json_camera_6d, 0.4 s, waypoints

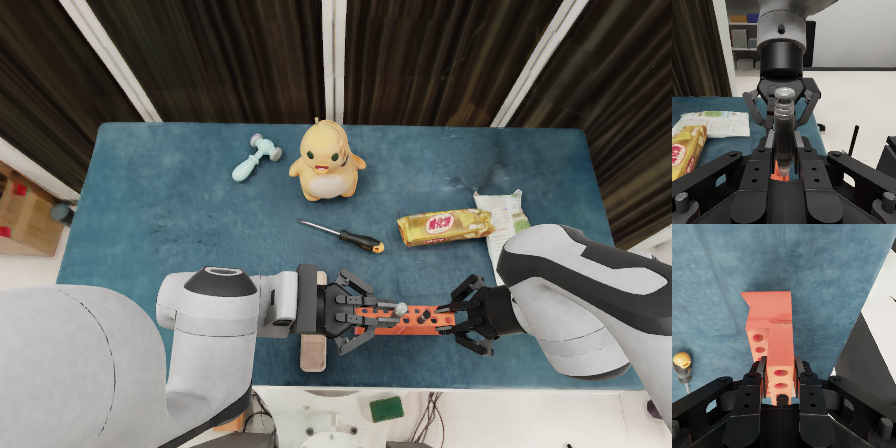R 194 170 722, -58 31 75, -1 92 -39, 22. L 80 142 646, 96 11 24, -1 92 -40, 15. Camera 831, 0 -39 -92
{"right": {"position": [0.194, 0.170, 0.722], "rotation": [0.817, 0.230, 0.529, -0.008, 0.921, -0.389], "gripper": 0.022}, "left": {"position": [0.080, 0.142, 0.646], "rotation": [0.266, -0.379, -0.886, -0.007, 0.919, -0.395], "gripper": 0.015}}

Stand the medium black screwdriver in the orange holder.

{"right": {"position": [0.195, 0.172, 0.722], "rotation": [0.816, 0.236, 0.527, -0.009, 0.918, -0.397], "gripper": 0.000}, "left": {"position": [0.081, 0.144, 0.662], "rotation": [0.265, -0.379, -0.887, -0.009, 0.918, -0.396], "gripper": 0.000}}
